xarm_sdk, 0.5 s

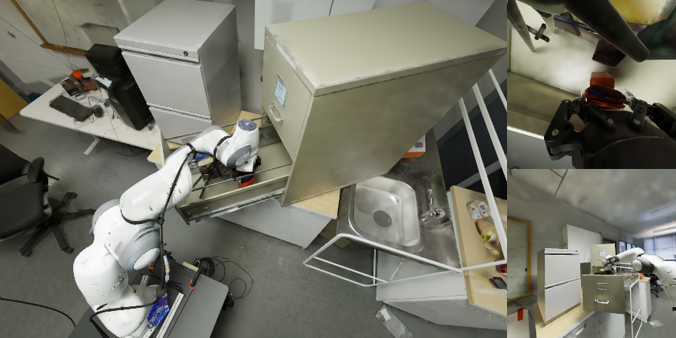R 641 -206 351, -1 3 -100, 87 -48 -2, 88. Camera 158 -443 1224, 51 21 -83, 38 -92 0
arm.set_servo_cartesian([640.5, -206.0, 351.3, -178.8, -1.2, 61.0])
arm.set_gripper_position(846)

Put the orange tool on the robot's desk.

arm.set_servo_cartesian([637.0, -209.9, 348.2, -179.1, 0.2, 62.6])
arm.set_gripper_position(328)
